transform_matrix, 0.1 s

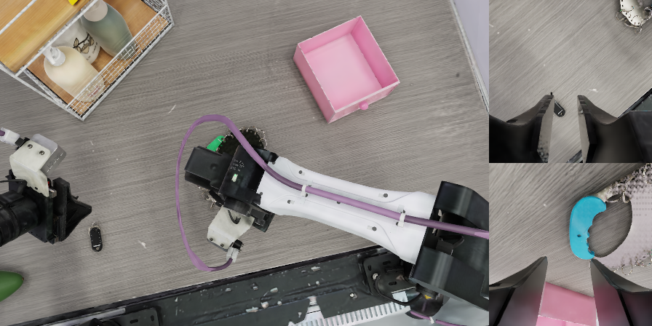R 227 -48 62, -2 -6 -100, 65 76 -5, 52. L 246 271 160, 37 -51 -78, -62 -76 20, 25. Camera 141 5 764, 18 -4 -98, -22 -98 0
right matrix: -0.757 0.653 -0.017 0.227 0.653 0.755 -0.055 -0.048 -0.023 -0.053 -0.998 0.062; gripper: 0.052
left matrix: 0.690 -0.619 0.375 0.246 -0.406 -0.760 -0.508 0.271 0.599 0.198 -0.776 0.160; gripper: 0.025

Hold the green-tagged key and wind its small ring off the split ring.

right matrix: -0.762 0.647 0.010 0.235 0.647 0.762 -0.018 -0.052 -0.019 -0.007 -1.000 0.071; gripper: 0.053
